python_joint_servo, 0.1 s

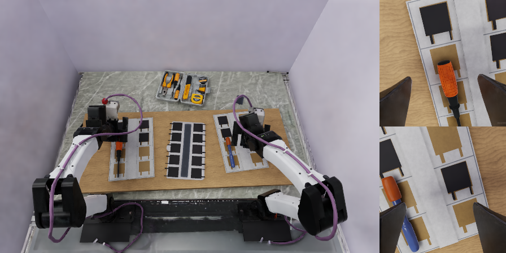R joints 20 69 42 -31 22 22, 271 -261 93, 60 -18 -78, -18 -98 8, 88. L joints 1 72 45 -26 3 4, 304 302 95, 61 -5 -79, -8 -100 0, 88. Camera -164 10 964, 50 -2 -86, -1 -100 2
right.servo_j([0.352, 1.202, 0.736, -0.543, 0.384, 0.391])
right.gripper.move(0.088)
left.servo_j([0.017, 1.257, 0.777, -0.447, 0.053, 0.075])
left.gripper.move(0.088)

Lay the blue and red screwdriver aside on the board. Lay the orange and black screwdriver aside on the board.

right.servo_j([0.417, 1.335, 0.899, -0.803, 0.265, 0.465])
left.servo_j([0.003, 1.404, 0.974, -0.736, 0.016, 0.008])
